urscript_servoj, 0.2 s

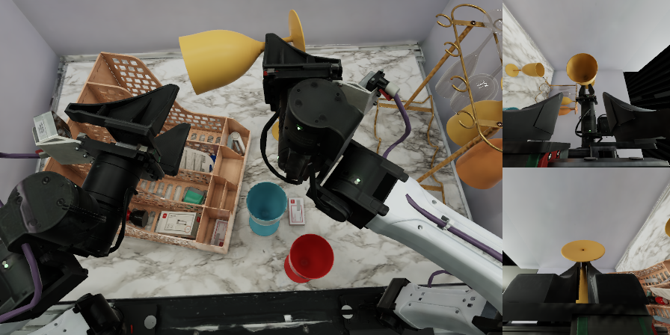R joints 50 80 78 3 56 82, 366 -61 436, 99 -11 -1, -2 -10 -99, 10. L joints -51 53 60 -7 -33 -89, 263 89 429, 95 -30 0, -1 -2 100, 87. Camera 17 -9 797, 40 -1 -92, -5 -100 -1
servoj([0.8760, 1.3994, 1.3678, 0.0563, 0.9855, 1.4390]) # right
rq_move(226) # right
servoj([-0.8874, 0.9274, 1.0549, -0.1244, -0.5699, -1.5578]) # left
rq_move(2) # left

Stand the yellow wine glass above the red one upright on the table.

servoj([0.9052, 1.3926, 1.3923, 0.0302, 0.9700, 1.5047]) # right
rq_move(255) # right
servoj([-0.8482, 0.9593, 1.0947, -0.0814, -0.4961, -1.5683]) # left
rq_move(0) # left
